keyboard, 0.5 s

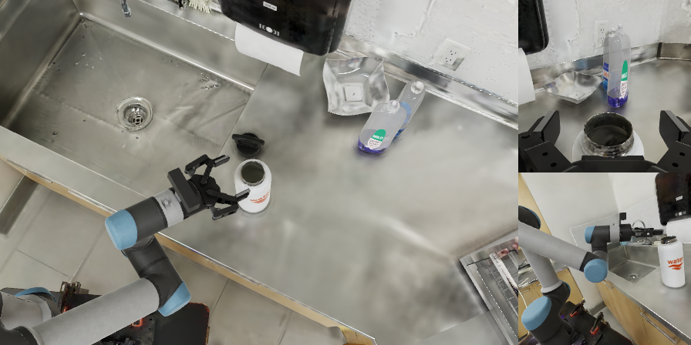R -47 1107 345, 83 26 50, 52 0 -85, 85. Camera 1628, 0 95 30, 100 0 0

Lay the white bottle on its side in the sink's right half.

> d37 f53 w24 x1
